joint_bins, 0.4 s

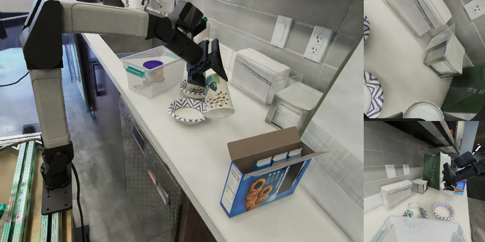R joints 11 94 87 -27 10 -48, 471 30 170, 83 -1 -56, 45 -59 67, 63. Camera 111 -522 463, 35 75 -56, 92 -37 9

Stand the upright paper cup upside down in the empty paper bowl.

133 99 63 216 112 205 215
